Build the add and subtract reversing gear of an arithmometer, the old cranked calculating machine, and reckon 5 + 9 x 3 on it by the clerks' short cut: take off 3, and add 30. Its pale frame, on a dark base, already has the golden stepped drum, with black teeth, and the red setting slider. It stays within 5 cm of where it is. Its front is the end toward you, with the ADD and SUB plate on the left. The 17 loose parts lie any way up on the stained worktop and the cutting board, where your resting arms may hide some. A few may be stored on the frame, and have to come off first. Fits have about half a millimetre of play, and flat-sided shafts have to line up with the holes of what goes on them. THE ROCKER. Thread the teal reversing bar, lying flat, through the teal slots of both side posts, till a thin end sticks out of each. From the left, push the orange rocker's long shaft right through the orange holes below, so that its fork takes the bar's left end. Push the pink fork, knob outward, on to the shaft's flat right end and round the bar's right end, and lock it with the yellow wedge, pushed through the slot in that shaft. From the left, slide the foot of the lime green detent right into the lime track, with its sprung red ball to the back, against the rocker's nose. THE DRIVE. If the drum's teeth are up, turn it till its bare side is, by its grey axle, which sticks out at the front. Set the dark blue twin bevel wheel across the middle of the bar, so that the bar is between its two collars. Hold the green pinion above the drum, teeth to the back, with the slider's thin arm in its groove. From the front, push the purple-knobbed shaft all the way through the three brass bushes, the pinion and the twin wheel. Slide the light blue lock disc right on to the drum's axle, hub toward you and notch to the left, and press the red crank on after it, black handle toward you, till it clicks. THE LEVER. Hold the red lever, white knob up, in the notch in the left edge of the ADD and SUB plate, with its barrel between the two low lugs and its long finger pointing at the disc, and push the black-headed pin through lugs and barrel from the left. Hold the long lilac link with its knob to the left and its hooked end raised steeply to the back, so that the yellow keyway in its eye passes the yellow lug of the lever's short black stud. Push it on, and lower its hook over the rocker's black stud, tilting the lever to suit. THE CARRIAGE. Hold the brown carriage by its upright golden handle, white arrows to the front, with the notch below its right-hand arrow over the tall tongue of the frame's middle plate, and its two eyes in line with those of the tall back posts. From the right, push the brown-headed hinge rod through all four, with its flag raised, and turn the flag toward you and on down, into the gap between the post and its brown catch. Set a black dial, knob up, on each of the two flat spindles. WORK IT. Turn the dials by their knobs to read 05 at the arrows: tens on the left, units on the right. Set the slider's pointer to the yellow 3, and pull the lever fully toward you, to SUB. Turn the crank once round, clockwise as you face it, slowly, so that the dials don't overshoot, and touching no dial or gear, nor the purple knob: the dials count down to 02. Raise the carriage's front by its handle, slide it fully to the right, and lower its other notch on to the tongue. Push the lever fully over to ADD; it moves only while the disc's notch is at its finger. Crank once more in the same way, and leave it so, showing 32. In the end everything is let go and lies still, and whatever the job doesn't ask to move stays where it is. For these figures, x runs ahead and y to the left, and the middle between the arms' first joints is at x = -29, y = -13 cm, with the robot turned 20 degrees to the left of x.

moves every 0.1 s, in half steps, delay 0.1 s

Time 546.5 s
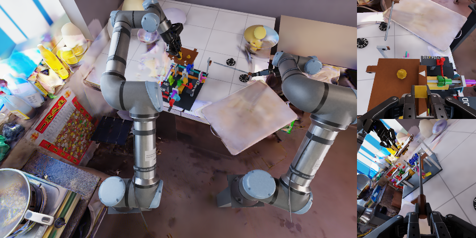C562 R607730445406534504529572563017 L500708464545587479457500409021

R485500508503498500490 L499528501
R486500506 L497528500
R485500508 L499528499
R486502506 L499526499
